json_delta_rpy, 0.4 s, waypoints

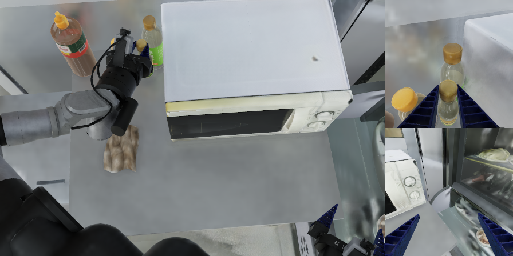R 441 -220 243, 96 15 -24, 16 -99 4, 103. L 469 485 187, 85 40 -34, 43 -90 0, 31. Camera 138 9 1124, 24 21 -95, 66 -76 0

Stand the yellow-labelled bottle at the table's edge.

{"left": {"position": {"x": -96.4, "y": -101.4, "z": 18.4}, "rotation": {"roll": 0.0, "pitch": -0.2, "yaw": -11.6}, "grip": 0.00}}
